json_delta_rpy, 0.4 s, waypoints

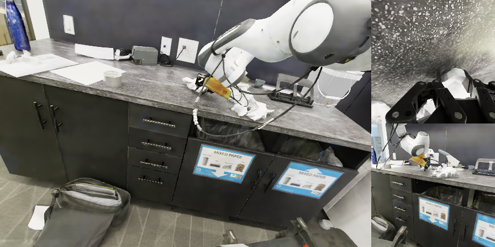R 873 69 23, 58 21 -78, 14 92 36, 40. Camera 26 377 372, 80 -26 -54, -18 -97 18

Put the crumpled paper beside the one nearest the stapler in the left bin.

{"arm": {"position": {"x": -3.2, "y": -0.4, "z": 10.1}, "rotation": {"roll": 0.1, "pitch": 0.3, "yaw": 0.0}, "grip": 0.00}}
